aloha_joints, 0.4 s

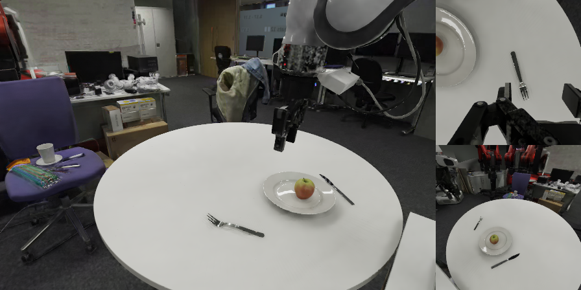R joints 7 -22 3 -144 4 126 0, 425 81 320, 5 5 -100, -12 99 5, 64. Camera 183 556 560, 63 -65 -43, -72 -69 -1
[0.118, -0.381, 0.047, -2.518, 0.073, 2.201, 0.002, 0.74]

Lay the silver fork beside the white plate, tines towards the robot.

[0.130, -0.020, 0.059, -2.450, 0.041, 2.467, -0.093, 0.43]
